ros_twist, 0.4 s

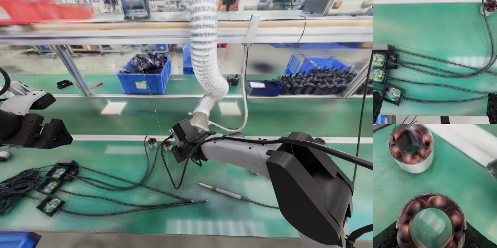R 422 37 42, 48 33 -81, 58 -82 1, 43. L 271 352 299, 44 0 -90, -2 -100 -1, 94. Camera 51 -4 561, 73 2 -68, 2 -100 -1

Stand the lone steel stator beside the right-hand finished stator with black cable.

right_twist: {linear: {x: 0.001, y: -0.001, z: -0.050}, angular: {x: -0.01, y: -0.01, z: 0.00}}
right_gripper: {position: 0.000}
left_twist: {linear: {x: 0.000, y: 0.000, z: 0.000}, angular: {x: 0.00, y: 0.00, z: 0.00}}
left_gripper: {position: 0.094}
